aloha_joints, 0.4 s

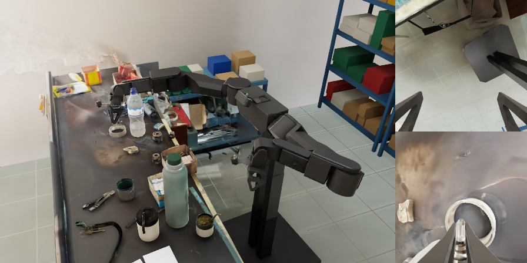R joints -89 49 97 -35 -119 20 73, 710 -467 73, 31 41 -86, 9 -91 -40, 12. L joints 144 -84 -130 145 103 28 -87, 333 295 126, 11 -7 -99, -52 -85 0, 99. Torso joints 13. Base. Camera 1033 1236 1156, -36 -74 -56, -90 43 0
[2.519, -1.464, -2.266, 2.531, 1.789, 0.493, -1.515, 0.99, -1.555, 0.859, 1.687, -0.605, -2.080, 0.356, 1.280, 0.12, 0.013, 0.000, 0.000, 0.000]

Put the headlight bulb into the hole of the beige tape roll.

[2.519, -1.464, -2.266, 2.531, 1.789, 0.493, -1.515, 0.99, -1.508, 0.856, 1.594, -0.593, -2.019, 0.356, 1.289, 0.00, 0.013, 0.000, 0.000, -0.001]
